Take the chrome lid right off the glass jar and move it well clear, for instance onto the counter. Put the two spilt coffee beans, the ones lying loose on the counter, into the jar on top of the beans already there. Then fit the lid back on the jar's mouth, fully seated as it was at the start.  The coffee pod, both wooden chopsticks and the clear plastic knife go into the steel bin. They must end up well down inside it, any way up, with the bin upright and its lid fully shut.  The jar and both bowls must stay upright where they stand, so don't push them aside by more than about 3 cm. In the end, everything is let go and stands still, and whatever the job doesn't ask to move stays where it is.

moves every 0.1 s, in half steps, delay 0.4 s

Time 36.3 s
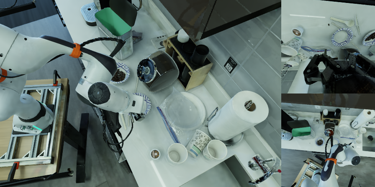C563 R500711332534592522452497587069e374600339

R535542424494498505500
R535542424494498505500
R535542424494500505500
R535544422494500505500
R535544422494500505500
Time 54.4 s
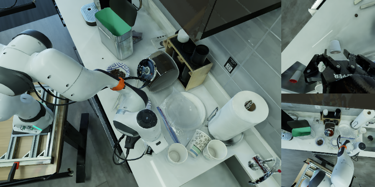C563 R516742301511599497522501597065e411619335

R498500499500500500460
R498500499500500500460
hold
hold
hold
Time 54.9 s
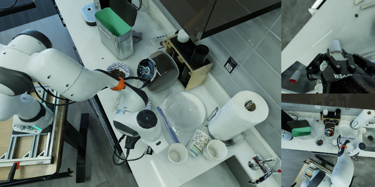C563 R516742301511599497522501598050e411618335

hold
R499484502
R499470502
R499454502
R497438500
R496428499
R492426497
R491430496
R489438495
R489456495
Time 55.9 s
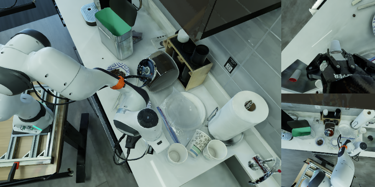C563 R517737301511599498521499598050e410617335

R489472495
R490484493493500502490
R490490493493500502490
R492492494
R493492500
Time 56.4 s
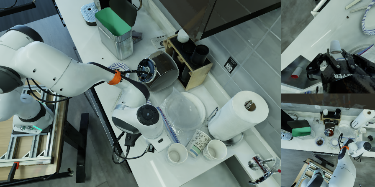C563 R517728302512599500521498598050e406614335

R494496501
R495498504
R496500502
R494502501
hold
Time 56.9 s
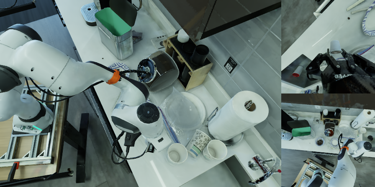C563 R516727301511599497521501598050e405614336

hold
hold
hold
hold
hold
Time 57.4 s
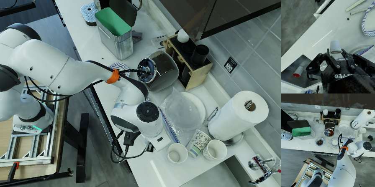C563 R515727301510599497522501598050e404613336

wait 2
R496490526501496498490
R488480553501492496490
R479470579502488494490
R482474566502490494490
R477470570503490492490
R475470568503490492490
R472468579501488491490
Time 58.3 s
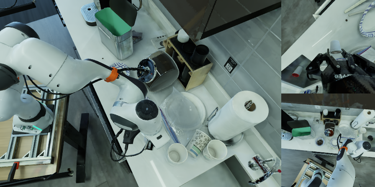C563 R514725306511599498519500598050e402612337

R478472568500490493490
R477470572500490493490
R476470574501490491490
R475466581501488491490
R479472566503490492490
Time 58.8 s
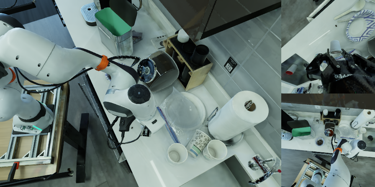C563 R510720319514599500512498599050e394607339

R480472565503490492490
R480472562503490492490
R480472567501490491490
R480470572501490491490
R480468575501490491490
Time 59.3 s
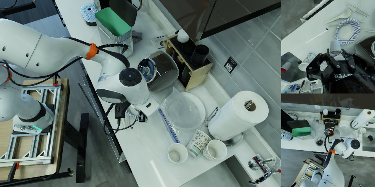C563 R506715333516599503504496600050e386603341

R481468573501490491490
R480466572501490491490
R481468570501490491490
R481468570501490491490
R483468571501490491490
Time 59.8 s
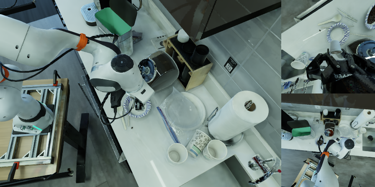C563 R502710346519598506497495600050e379601342

R483468571500490493490
R483468571500490493490
R483468571503490492490
R483468571503490492490
R481468573503490492490
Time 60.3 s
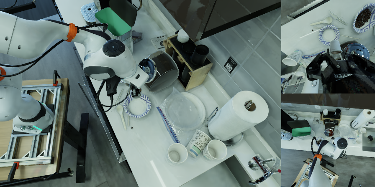C563 R497704360522597508489494599050e372600342

R483468574503490492490
R482468576503490492490
R482468576503490492490
R482468576505490494490
R482466576505490494490
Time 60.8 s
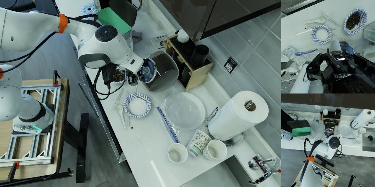C563 R493699373524596511482494598050e367599343

R482468576505490494490
R482468576504490495490
R481468577504490495490
R482468579505490496490
R482468579505490496490
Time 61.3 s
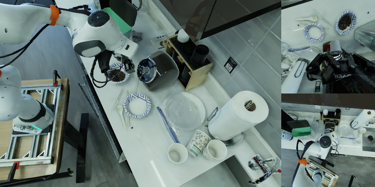C563 R489693387527595513474494596050e362599343

R484466580505490496490
R485466581505490496490
R486464584505490496490
R488464585505490496490
R488464585505490496490
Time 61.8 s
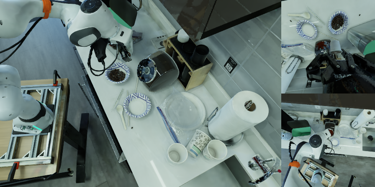C563 R484689400529594516467494594050e359599344

R488466585505490496490
R488466585505490496490
R486468587505490496490
R486470587505490496490
R488474588505490496490
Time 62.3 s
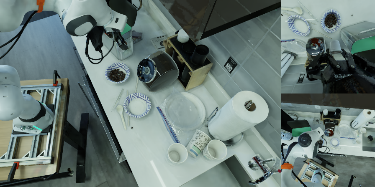C563 R480684414531593519460494591050e358599345

R490476589505488496490
R491482590505488496490
R493486594505488496490
R496494596505490496490
R497500599505490496490
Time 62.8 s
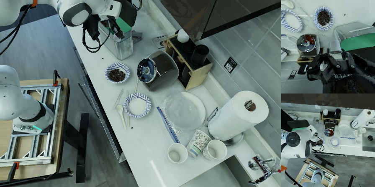C563 R474679427532592523453494588050e357599346

R498506598505490496490
R498510598505488496490
R496516596505488496490
R496522596505490496490
R496530594504490498490
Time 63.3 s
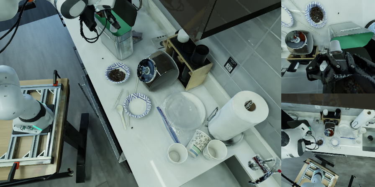C563 R468678443532591527446494584050e359599348

R494534592503490500490
R493544584502490501490
R495552578500492503490
R497562565500494507490
R499568556497496510490
